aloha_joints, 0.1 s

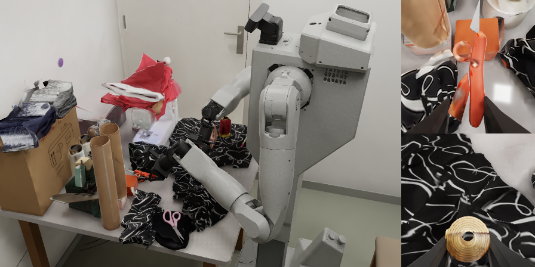R joints -46 -51 86 117 -39 -40 14, 381 -3 92, 9 57 -81, 99 -16 -1, 39. L joints -8 23 -18 -118 60 48 -58, 499 205 111, 64 11 -76, 17 -99 0, 34. Camera -239 1476 1323, 31 -76 -56, -93 -38 0
[-0.134, 0.395, -0.314, -2.063, 1.041, 0.837, -1.009, 0.38, -0.799, -0.890, 1.502, 2.035, -0.679, -0.692, 0.245, 0.44]

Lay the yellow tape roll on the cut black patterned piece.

[-0.052, 0.324, -0.306, -1.966, 1.044, 0.867, -1.037, 0.00, -0.778, -1.008, 1.519, 2.100, -0.648, -0.636, 0.241, 0.00]
